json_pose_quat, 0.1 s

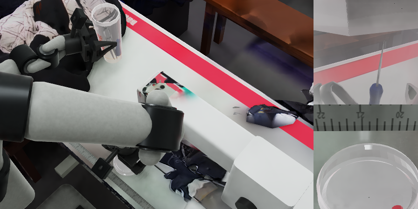R 275 -120 15, 0 -1 -100, -1 100 -1, 89. L 473 140 179, 90 -39 -17, -40 -92 0, 69. Camera -10 -506 1034, 39 37 -84, 67 -74 -1
{"right": {"position": [0.275, -0.120, 0.015], "rotation": [0.000, -0.004, 1.000, -0.003], "gripper": 0.089}, "left": {"position": [0.473, 0.140, 0.179], "rotation": [0.132, 0.749, -0.155, 0.630], "gripper": 0.069}}

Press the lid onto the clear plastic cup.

{"right": {"position": [0.274, -0.118, 0.013], "rotation": [-0.003, -0.001, 1.000, 0.000], "gripper": 0.090}, "left": {"rotation": [0.132, 0.749, -0.155, 0.631], "gripper": 0.067}}
